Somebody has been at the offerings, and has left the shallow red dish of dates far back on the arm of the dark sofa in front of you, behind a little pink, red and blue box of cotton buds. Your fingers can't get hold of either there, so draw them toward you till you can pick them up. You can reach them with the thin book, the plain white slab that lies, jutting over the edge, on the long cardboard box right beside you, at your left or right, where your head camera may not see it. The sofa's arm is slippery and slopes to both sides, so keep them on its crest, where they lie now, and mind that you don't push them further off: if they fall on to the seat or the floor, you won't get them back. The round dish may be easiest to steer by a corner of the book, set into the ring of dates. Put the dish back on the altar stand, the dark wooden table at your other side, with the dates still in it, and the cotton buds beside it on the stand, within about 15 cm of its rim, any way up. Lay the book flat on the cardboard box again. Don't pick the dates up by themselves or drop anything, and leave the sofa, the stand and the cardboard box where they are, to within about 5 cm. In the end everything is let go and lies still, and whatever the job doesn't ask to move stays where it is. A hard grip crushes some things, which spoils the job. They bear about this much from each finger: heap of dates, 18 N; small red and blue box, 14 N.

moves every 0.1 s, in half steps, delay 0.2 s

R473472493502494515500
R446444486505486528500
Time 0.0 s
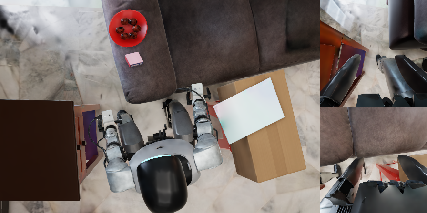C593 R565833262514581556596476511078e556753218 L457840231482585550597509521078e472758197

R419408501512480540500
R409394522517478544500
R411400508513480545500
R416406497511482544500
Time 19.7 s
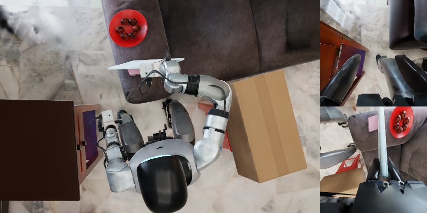C593 R516760280486596523487475596008e557711255 L457840231482585550597509521078e472758196

R499502440498506501492 L500472508497496495500
R500504444494504500492 L502442515495492488500
R499508448492502500492 L504412540498488485500
R498510452491502502492 L504400557498488483500
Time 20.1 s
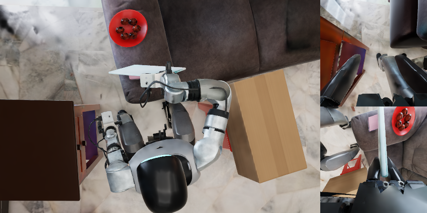C593 R516759272487595527493472596008e557711255 L456840228481587546597509522078e474759192

R498508460493500502492 L504408540494488482500
R497506464495500503492 L505414528494488482500
R497506472 L506416524494488482500
R497506479493500502492e502482501 L505414522492488481500
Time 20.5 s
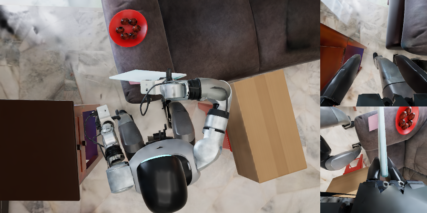C593 R517759267488596527494473596008e557710255 L457827235486589543596502527078e477759182

R496508484493498502492e502476501 L507416522492488481500
R496498507 L509416521492488481500
R493492519494494500492 L511418520492488481500
R493484533500494500492 L510428517494490484500
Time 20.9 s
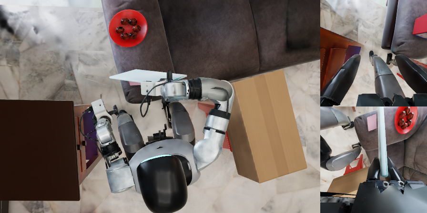C593 R517759266488596527496472596008e558706255 L458811240493592538594493535078e476759186

R491472549504494499492 L526446519497496487500
R490466553502492499492e489440495 L546456529502502486500e465492514
R490472545501492498492e487448493 L557460536507506483500
R494474548503492497492 L565480536512510487500
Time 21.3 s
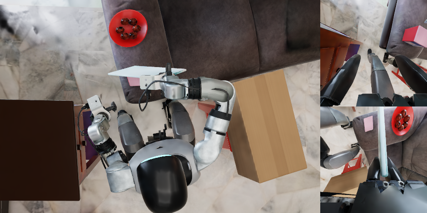C593 R516754273487595527492472596008e557700254 L459800243495594534591490540078e473759192

R494476546499492496492 L567498536514512495500
R491468551501492496492 L570504539515514500500
R487476557507492498492 L570508541516514502500e500500494
R490488553505492495492 L570512539518514503500e499500496
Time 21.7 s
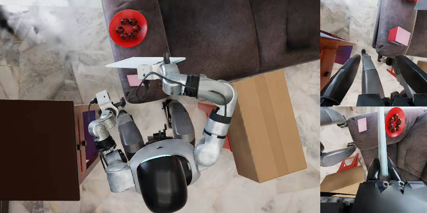C593 R514747282488595529488470595008e554692253 L470798249504592538592482534078e472758193

R492494556507492496492 L577514539518516501500
R491502560511494497492 L578514543518516501500
R491514558513494499492 L572512542518516503500
R493520550513494499492 L563510537516514502500
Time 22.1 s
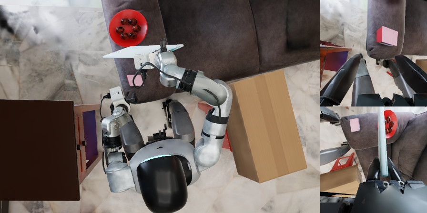C593 R512744291488594532483466593008e550690253 L482801254506589545595481524078e473759193

R496518538510496501492 L548506529514510502500
R497518536510496501492 L528500520510506501500
R496518532508498500492 L513494514506502502500
R496518530509498498492 L504492509
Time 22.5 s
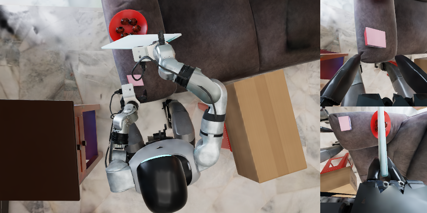C593 R511746299486591538481460589008e547693254 L491804259509586551597481516078e475759195

R497514526509498498492 L502492509
R498512522506498500492 L500492506
R500512516 L500492506
R498512514504498499492 L502494507
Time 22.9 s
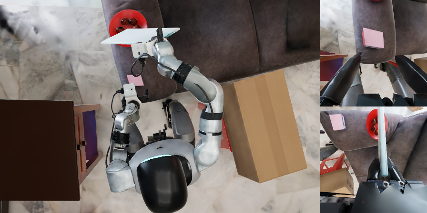C593 R510748303486590542480456587008e545696255 L492804259509585552597480515078e476759195

R499512512 L502494507
R498510514 L501496504
R500510515504498499492
R502508509
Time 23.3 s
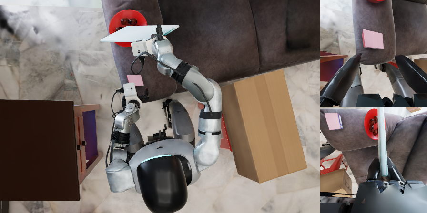C593 R509750306485589544479454586008e544698255 L492804260509585552597481515078e476759195

R501506504
R501504502
R501504502
R501504502
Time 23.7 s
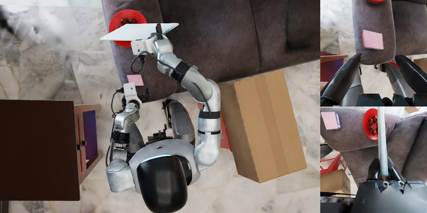C593 R509750307485588545479453586008e544698255 L492803260509585552597481514078e476759195

R502504501
hold
hold
hold
hold
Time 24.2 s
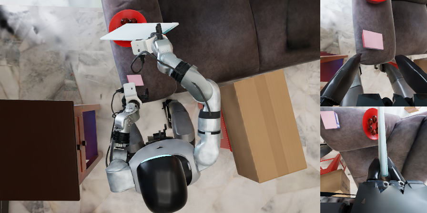C593 R509751307485588545478452585008e544699255 L492803260509585553597481514078e476759196

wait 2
L497508512497496503500
L492518523496494509500
L488530528493492513500
L485538525492492514500
L490542522493494511500
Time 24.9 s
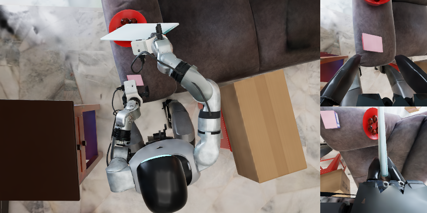C593 R509751307485588545478453585008e544699255 L492804263506585552597483516078e477758199

L491546520494494509500
L494550521495498505500
L496552522
L496554522
